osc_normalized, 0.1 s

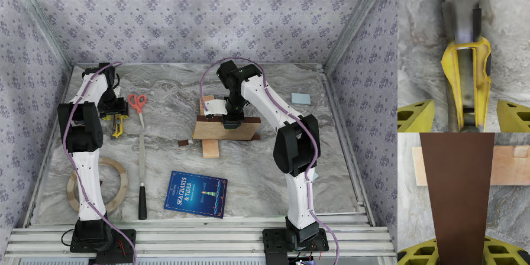R 374 -102 127, -1 13 -99, 100 5 0, 22. L 469 328 17, -1 -1 -100, 12 -99 1, 51. Camera -144 3 971, 49 0 -87, 0 -100 0

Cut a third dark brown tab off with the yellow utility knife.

[0.000, 0.000, 0.000, 0.000, 0.000, 0.000, 1.00, 0.000, -0.001, 0.075, 0.000, -0.014, 0.008, -0.12]
